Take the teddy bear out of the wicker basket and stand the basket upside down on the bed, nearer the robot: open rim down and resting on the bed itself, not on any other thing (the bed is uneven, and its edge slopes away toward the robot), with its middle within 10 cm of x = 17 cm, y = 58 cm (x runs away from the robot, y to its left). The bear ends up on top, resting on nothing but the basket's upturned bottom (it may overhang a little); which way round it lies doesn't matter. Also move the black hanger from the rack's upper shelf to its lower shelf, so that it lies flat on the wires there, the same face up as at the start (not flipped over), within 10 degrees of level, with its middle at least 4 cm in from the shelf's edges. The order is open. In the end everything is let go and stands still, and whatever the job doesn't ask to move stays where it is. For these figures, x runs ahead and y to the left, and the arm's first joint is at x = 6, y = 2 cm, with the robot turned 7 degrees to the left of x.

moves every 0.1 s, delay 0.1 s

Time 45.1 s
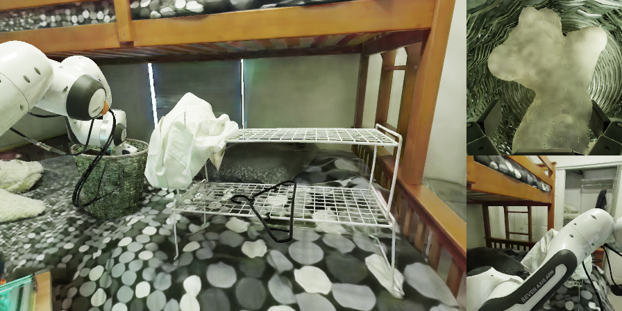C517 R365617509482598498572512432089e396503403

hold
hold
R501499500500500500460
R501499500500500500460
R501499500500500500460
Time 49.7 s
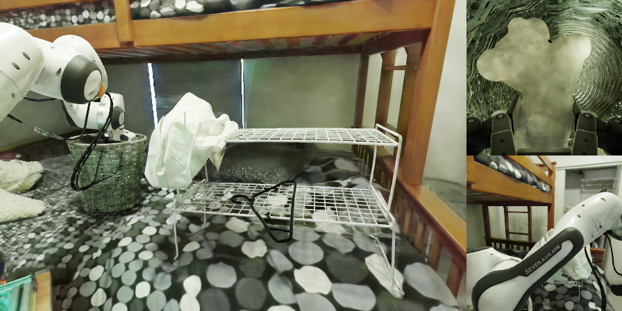C517 R366601508482598497573511432052e397494399

R500501504
R500501503
R500501503
R500501502
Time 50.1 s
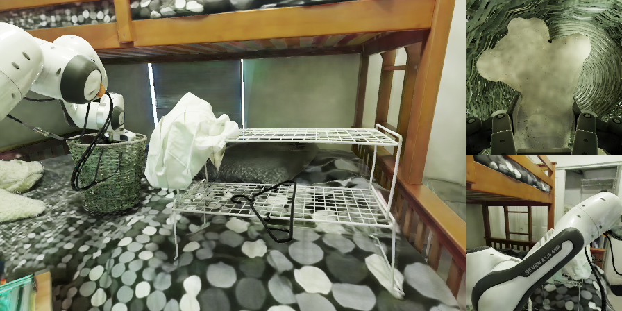C517 R366601509483598498572511432052e397494399

R499501502
R499507502
R499513502
R499518502
R499520502
R500516502
R500513502
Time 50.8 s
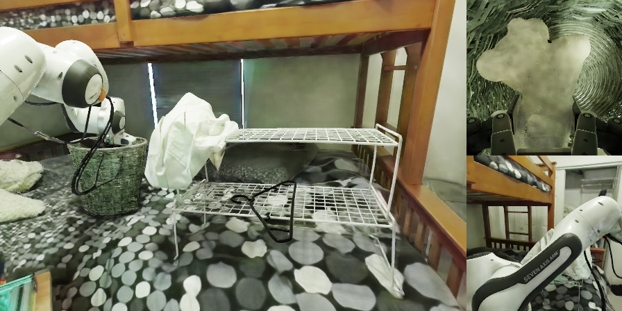C517 R366606509482598498572512432052e397496400

R500511502
R501510502
R501508502
R500509502498500499490
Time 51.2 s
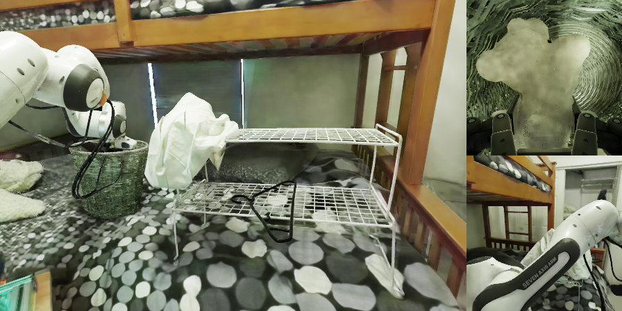C517 R366609509482598498572512432052e397498401

R499511502496499499490
R498511501495499499490
R498511500493499498490
R500510499492500498490
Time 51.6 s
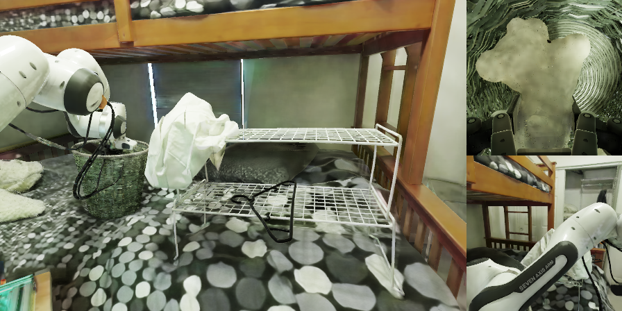C517 R366610510482598496572510432052e395501402

R500509498491500498490
R501509498491500498490
R501508498493500499490
R501508499495501499490
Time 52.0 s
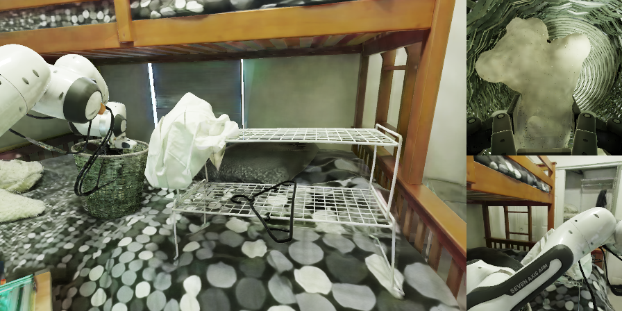C517 R365611510484598490573505432052e393505404

R502507498496501500490
R502507497497501500490
R502506497
R502506497
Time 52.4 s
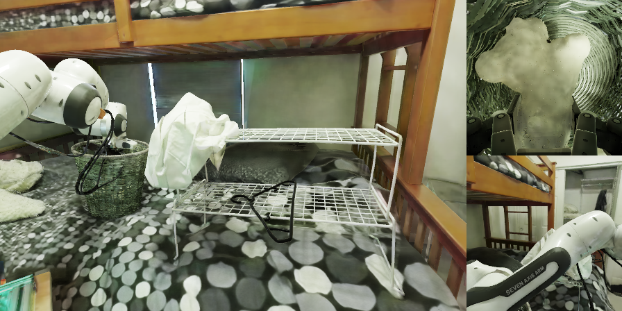C517 R365611510484598487573503432052e392508405

R501504497
R501502498
hold
hold
